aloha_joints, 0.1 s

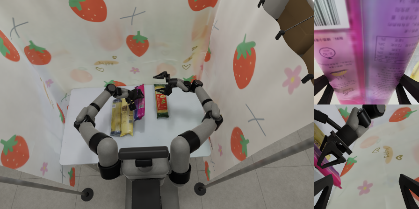R joints -55 42 -53 -67 2 -66 -25, 509 -57 310, 11 97 -21, 42 14 90, 90. L joints -51 34 -52 -74 -56 -51 -25, 512 64 130, 18 -55 -81, -6 82 -57, 77. Camera -169 -46 1279, 48 -1 -88, -3 -100 0
[-0.898, 0.590, -0.913, -1.296, -0.973, -0.889, -0.432, 0.85, -0.961, 0.725, -0.933, -1.166, 0.032, -1.145, -0.441, 1.00]

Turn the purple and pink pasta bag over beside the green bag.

[-0.869, 0.638, -0.873, -1.299, -0.863, -0.886, -0.361, 0.67, -0.926, 0.725, -0.931, -1.199, -0.014, -1.151, -0.382, 1.00]
